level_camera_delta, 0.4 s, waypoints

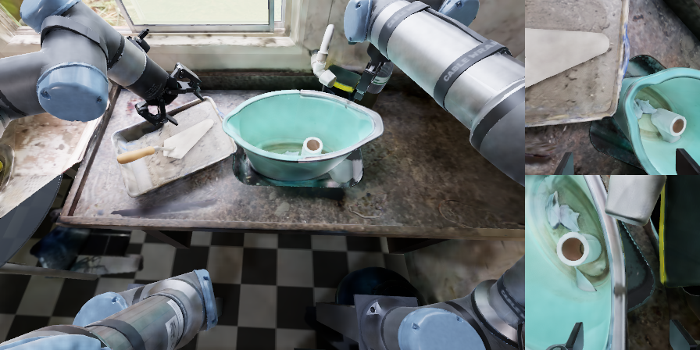R 285 569 552, -11 98 -14, 54 17 82, 76. L -196 486 416, 37 92 16, 77 -40 50, 87. Camera 743, -2 90 44, 100 3 0

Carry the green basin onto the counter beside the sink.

R500500500500500500501 L600578493468479492500
